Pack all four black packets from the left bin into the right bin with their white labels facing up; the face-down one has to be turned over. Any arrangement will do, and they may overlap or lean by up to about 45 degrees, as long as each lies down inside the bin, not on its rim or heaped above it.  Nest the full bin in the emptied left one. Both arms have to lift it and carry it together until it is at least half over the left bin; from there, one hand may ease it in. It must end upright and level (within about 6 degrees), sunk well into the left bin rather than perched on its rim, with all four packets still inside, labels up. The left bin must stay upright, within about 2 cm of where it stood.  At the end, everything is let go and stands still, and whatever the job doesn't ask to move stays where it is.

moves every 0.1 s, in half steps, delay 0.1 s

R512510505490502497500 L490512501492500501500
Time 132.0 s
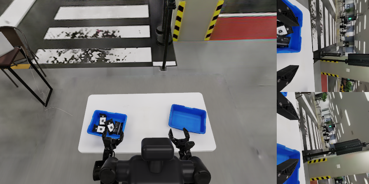C554 R566799385487503599597520513104e570780239 L450794382513527595599501487105e451774237

R523522512482504495500 L480524501484500503500
R549536523465510486500e571510517 L460544505466502506500e421534549
R568554533447514480500e593528544 L443566506451502507500e389556593
R581558544436514474500 L417574514441502514500
R597566553428520471500 L407586516433500513500
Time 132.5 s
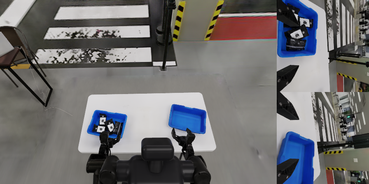C554 R575810388494531595599514501104e580782242 L444806381513551585599498485104e440780246

R601566553426520471500e536592731 L404584520433500513500e326494699
R603564553424520471500e520572766 L408576520437500512500e306424671
R589544546440514474500e537534725 L420568505443500510500e331404633
R566524539457510481500e559500666 L420554501447498510500e360404619
R542504527483504491500e545490579 L436530500463498508500e408428582
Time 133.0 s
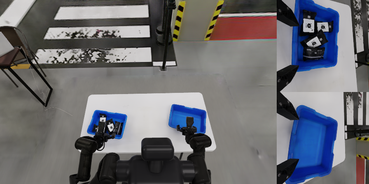C554 R593828397517576563598490486104e588797285 L429826383510584554599499484104e412782279

R520506507494502498500 L458510499482498505500e455460541
L486504499
hold
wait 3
L495504516498498500492
L490508533494498500492
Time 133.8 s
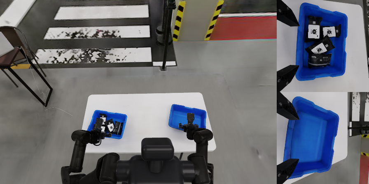C554 R597828400520579558598487485104e592796293 L423828383507590544599499485104e402774288

L477514575490498501487e462448586
L467520604488496501490e462432620
L458526623484496501487
L461530636482496499491
L465520636484496499492
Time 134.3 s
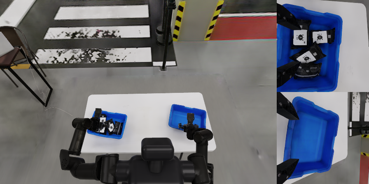C554 R597828400520579558598487485104e592796293 L417834402506594534599498487090e397765311

L469516628484496501500e562436657
L476508591488496501500e552440616
L478500561494498504500
L486500527
L499500510
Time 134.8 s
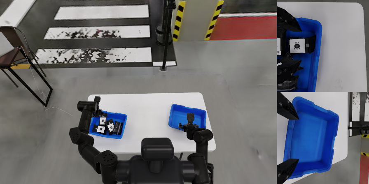C554 R597828400520579558598487485104e592796293 L409839427505597523600497491082e410753343

L500498502
hold
hold
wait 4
R482498499504494498500 L500518504
R464496498506488496500 L500536506
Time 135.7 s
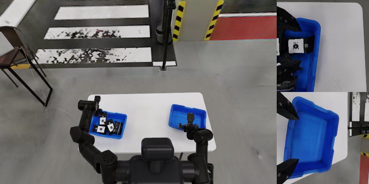C554 R597828400519578559598487485104e594796292 L409839429505597523600497491082e412753345

R420494495515470491500 L504560504
R388488494521460489500e590458442 L504572504
R357492484523448488500e591450452 L504572500
R349492484525446486500 L504562500
R337492479527442486500 L502544500
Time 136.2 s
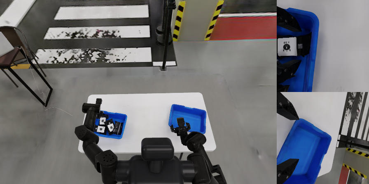C554 R575825400506565576597478511104e608789284 L409854431505597523599497491082e417756348

R337492479527442486500 L502528500
R339492479525444486495 L500512500500498500460
R339490481525444488495 L502504500500498500460
R343490483527444486494 L502500500500498500460
R347492484527444486500 L500502500500500500472
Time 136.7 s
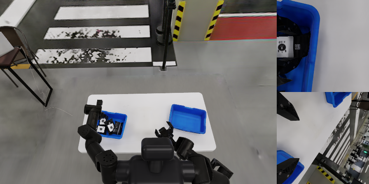C554 R536820398474545585579458546101e617783291 L410858431506597523600496491058e421758350

R347492482527446486500 L500502498500500500473
R351490484527446484500e467512566 L500502498500500502473
R357492484525450486500 L494496502500500502473
R373492487523454488500 L490488503
R408496490517466491500 L486484505
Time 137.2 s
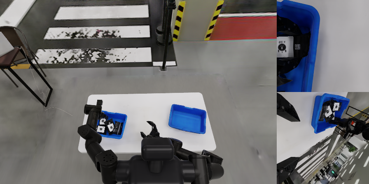C554 R499817394441531575546437562098e612784307 L409858431505597523600497491057e421757350

R442498494512478495500 L485482507
R472502494504490496500 L490478505
R490504495 L498474504
R496502496 L502450502
R496500494 L498426504
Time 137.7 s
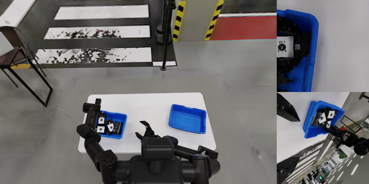C554 R489816394433528569536431563098e608785314 L407853431505597522600497491057e419755350

R496500494 L506404504504496498490
R496500494 L514396501506494496490
L545410489513480487490
L574430477517466479490
L611454457524450468490e494630389
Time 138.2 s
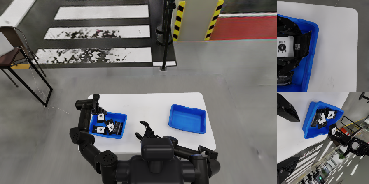C554 R488816393433528568535431563098e608785314 L410834431505596526600495498057e411753345

L634458445531436460490e515662345
L645460426533420454490e547684305
L655464400532410448490e597688282
L650474384526414448490e641662281
L641472397527420452490e670616299
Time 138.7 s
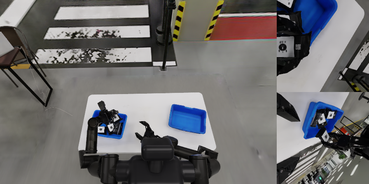C554 R488816393433528568535431563098e608785314 L444825423512583555584462539057e422785314

L626474422527434462490e665562337
L618476442524448468490
L589482462518466477490
L566488474511480483490e544494449
L527492490507490492490e499496480
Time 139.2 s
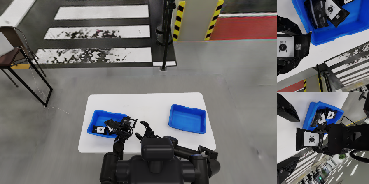C554 R488816393433528568535431563098e608785314 L470821408501568573542433561057e456799280

L516494495
L502492502
L500494504
L500494502
L500494502
L502496502
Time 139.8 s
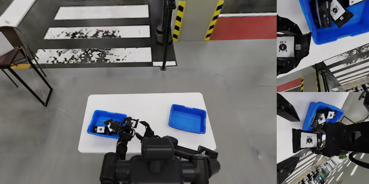C554 R488816393433528568535431563098e608785314 L472820406501567574539432561057e456799278

hold
hold
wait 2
R491506513
R480510527
R463514546500498498500 Le461500507
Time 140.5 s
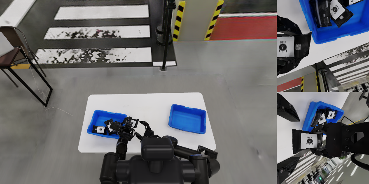C554 R487817395433528568535431563098e606785315 L473820407501567575540431561057e456799278

R452520555 Le447498510
R463514544
R476512526 L500504498
R489506511500500500460 L496502498e453496513
R494502504500500502460 L494502500e437494518
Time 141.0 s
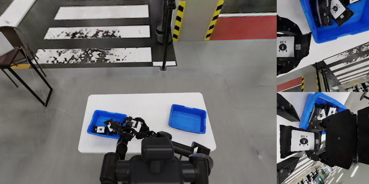C554 R479820404432529568534430563096e598787321 L473819407501566575539431560057e451798279

R498500500500500500460 L502502498
R500500500500500500460
R500500500500500500467 Le455492517
R498500502500500500467 Le444490520
R500500502500500500467 L502500500500502500536
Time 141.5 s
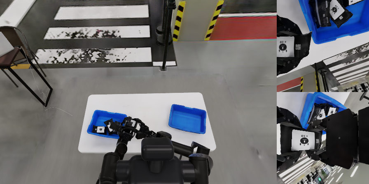C554 R479820404432529568534430563064e597787322 L472820407501566575539431561057e442797281

L502500498500502500536
L501490486500500500531
L494478478500498502514e462488497
R518500501498506502490 L495460454e459484483
R536502502498512504490 L496446438
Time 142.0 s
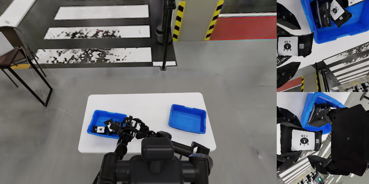C554 R479821404433529568534431563064e598787321 L473816403501567575540431561092e437796281

R582506508493526508490 L498454446
R616508510489536509490 L495470462
R642510510487544509490 L495486480
R650508508487546511490e536506410 L495496492
R654510508487548513490e530504410 L496502498
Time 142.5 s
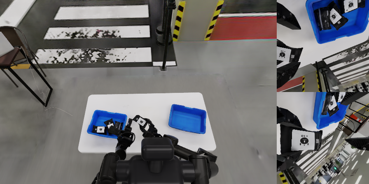C554 R504823406452531582555438556064e605788309 L473808394501566575540431560092e434794276

R660514509487550513490 L496504500
R660512509487548511490 L484512505492502503500
R660510509487548511490 L471520510485506507500
R660510511487548511490 L440530528475514516500
R660510511487548509490e488506441 L417544538464520524500
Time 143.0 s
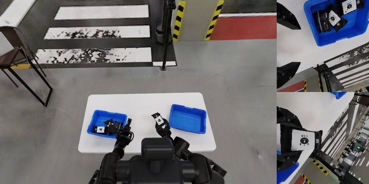C554 R543827408485538591581452533064e610788291 L470811395502573569545438564092e429792282

R660508511487550509490e477512448 L392548555458522529500
R658510507487550513490 L386554558452522531500
R662508509489550511490 L380554560452522533500
R664508509489550509490 L384554558452524531500e426394641
R664510509487550509490 L388552553454522531500
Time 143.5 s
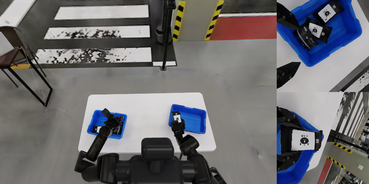C554 R582830411519549585593463501064e606790282 L447826405494594534572480567092e412781310

R664510509487550511490 L390546549458520529500
R652506510489546509490 L423534535468512522500
R642506510489544509490 L438518524479504517500
R602502507493532508490 L469508510489502507500
R570498507496520504490 L480500505
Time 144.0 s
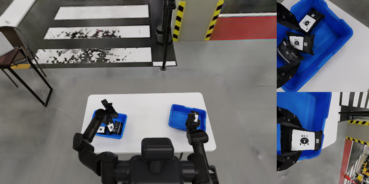C554 R615833412542560567591470470064e598794289 L430835414481598509582511556092e409765334

R532502500498508502490 L486498501e486478503
R514498501 L488500499e486480501
L486498501
L490498501
L492498501
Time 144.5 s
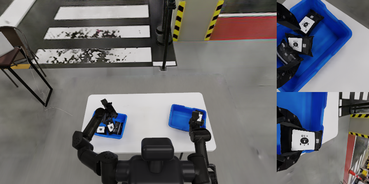C554 R623833413547562563588471463064e597794292 L429836414480598507582513556092e408762336

L494500500
hold
hold
hold
hold
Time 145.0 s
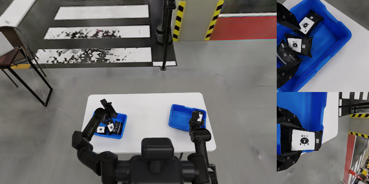C554 R624833413547562563588471463064e597794292 L428836414479598507581513557092e408761336

hold
R499518492490504505490 L500514506499494512500
R499534484479506513490 L499528514496488524500
R499556490479506515490 L500548506494490524500
R506574494483506513490 L486554503495492522500
R500584496489502509490 L482562493495496512500e519502515
R500574502e512496501 L487562491e507498509
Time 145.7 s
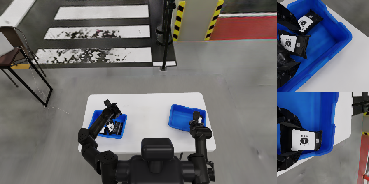C554 R624844410543574552589474464064e595795299 L427844416465594504574525562092e415763341

R500550502e514496497 L479550489
R500532498 L483544491
R498512502500500498518 L492532493
R498504500500500498518 L494524494
R496488500500500500516 L496512496500500500460
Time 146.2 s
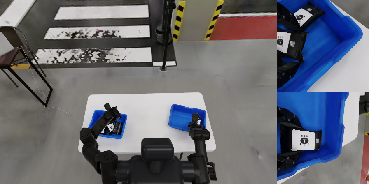C554 R625855411542575551590475464069e597794299 L424856415464593503574527562092e416764342

R494478498498498500507 L500506496500500500460
R492450499 L500502498500500500460e496486506
R490430501502498500500 L500502498498500500460e495484508
R462420505512492499500 L500502498498502502460
R436426502516484497500 L500502498500500500460
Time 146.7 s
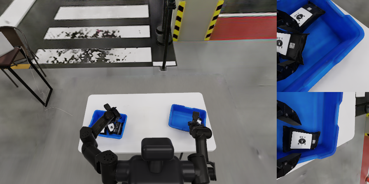C554 R623845410541575552590474465081e597794298 L424857415464593503574527562075e416763343

R390452495520474495500e512498439 L490496499
R366466495524466494500e519494429 L482488505
R346482488524462494506 L473482510
R342480489526460494506 L469478516
R338482489526460494507 L471478516e491472511
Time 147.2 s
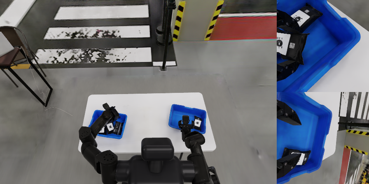C554 R595833410529560575595475483083e600793285 L421855415464593502574527562075e415761343

R341484487524460494500 L473480514e491472511
R339484487524460494500 L481476509
R342482489526460494500 L492474503
R341486487526462494500 L500450502
R344484487526462494500 L502426502
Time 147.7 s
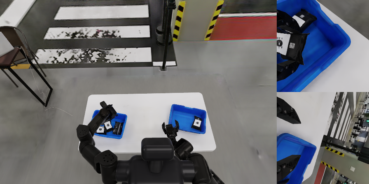C554 R557827409504537593595470508089e603791280 L417849417464593503574526562075e412757343

R342484489524460494505 L528412508512502495490
R346482492526462494505e472516530 L554414508523502490490
R346482492526462494506e462520533 L594430504537504482490
R344484487524462494500 L622446506546504477490e459492453
R360482490524466494500 L644456504550506471490e473504458
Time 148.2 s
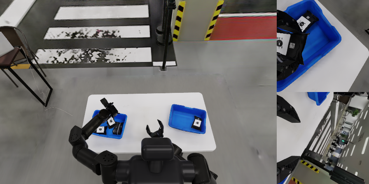C554 R518822406473514595586459530094e597794287 L430830420473594523576506565075e403753336

R368482493524468496500 L646460502552508471490
R404490495516476495500 L646462498552508471490
R436494496510484497500 L646464498552506471490
R470496498506492498500 L639470495548506471490
R486498497 L631476493542508475490
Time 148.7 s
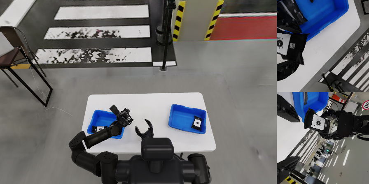C554 R495818405454501589577451540095e591796297 L465818423496575566574457552074e402760329

R494500498 L591484494529504482490e539562487
R494498498 L563494494517504487490e531548486
R494498498 L524500498508500495490
R494498498 L508502501
R496498498
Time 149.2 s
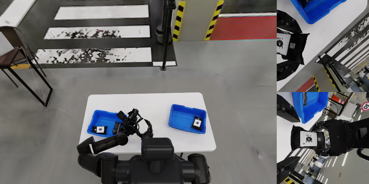C554 R494818405454501589576450541095e590796298 L482814423506559580569440540074e410772326

L500504498
L500504498
L500504498
hold
hold
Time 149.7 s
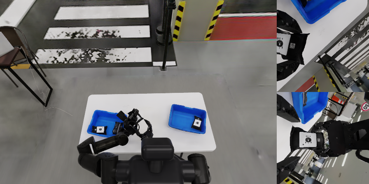C554 R494818405453501588576450541095e590797298 L483814423506559580569439540074e410772326

hold
hold
R491500515500508506500
R484500529501516510500
R477502549501514510500
R476506562502510506500
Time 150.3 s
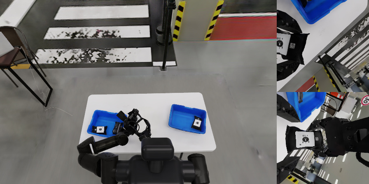C554 R492817408458498591581453536095e585798298 L483814423506559580569440540074e410772327

R486502555502506502500
R493504538e489494541
R501506518498502500460e506492530
R500502506500500498460
R502504498500500498460
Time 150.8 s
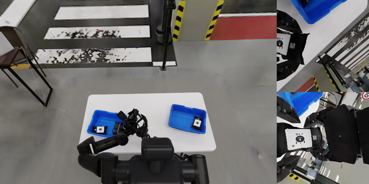C554 R487818418462497592583455532082e578797308 L483814423506559580569440540074e410772327

R506502502500500500460
R508502505500502500462 L504500496
R508502505500502498462e513494517 L504500498
R506502504500502498462e515492521 L502500498498502500530
R504500504 L502500498498500500530
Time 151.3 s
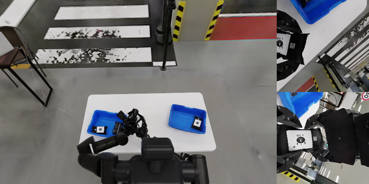C554 R487818417462497592583455533069e579797309 L482814423505559580569440540075e409771326

R504502502 L501494488500500500527
L499484480502500500513
L486478465500508504500
Re511494515 L477474456499516508500
R518504499494502506490e521494509 L452488463503536516492
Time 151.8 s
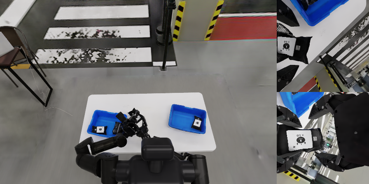C554 R488818418463497593583455532069e580796310 L481811417507560579572442538104e405767324

R534504502489504507490 L440500472504554524492
R576508505481512517490 L409516484504562534490
R608512505472516524490 L408518492506570536493
R638518507466520528490 L394524497505570538492
R646516508462524531490 L396524499505570538494
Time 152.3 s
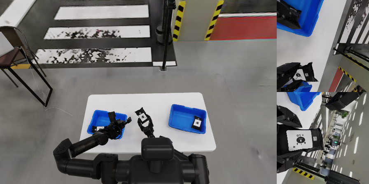C554 R502821419469506595590469531069e588796307 L467814410531563571591459497094e388743312

R650514510462524531490 L396524499506568536492
R648512508464524532490 L398524499504570536495
R650512510464524532490e547482453 L398526497503570538493
R650514508464522532490e541482459 L400524499506570536495
R656512511464524532490 L402528493504570536492
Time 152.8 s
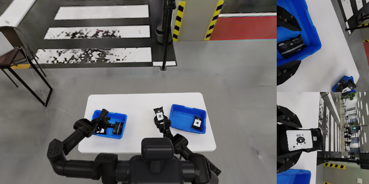C554 R542828421483537592599508515069e605791295 L441823407548576543572493431084e386734310

R656514511462524529490 L402530491502570536494
R642508512466522526490 L404530489502572536492
R633508513470522524490 L402532489504572536494
R596510509477516516490 L408530490502564534495e516540527
R568504509485510509490 L414528490502558532500e520542529
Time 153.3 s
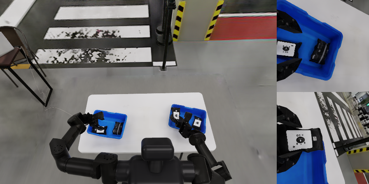C554 R577832422487560579594534490069e614785292 L418831404540590516513511402074e388739315

R526500504494504506490e500500506 L440518496502542522500
R512500503e494504502 L454512495499526514500
R494500500 L478502501500512506500
R496500500 L490498499
L498498498
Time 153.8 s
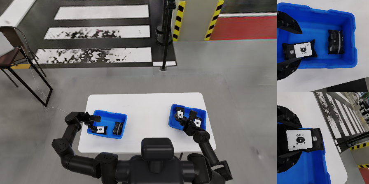C554 R583833423488563577592536485069e615784293 L407835403530595507484513402072e391745320

R496500500
L496498498
L496498498
L496498498
hold
hold
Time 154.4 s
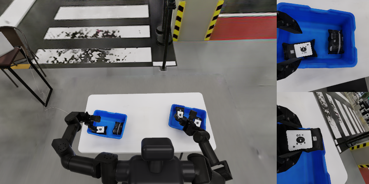C554 R583833423488563577592536485069e615784294 L407835403529595507484512402072e391745320

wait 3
R498518500491500507490 L500504502493498518500
R496534500483502513490 L502510502486498535500
R502558504483502511490 L518518505483502549500
R499576508485502509490 L518530505478500559500
R500580504490500505490 L520548503485502537500
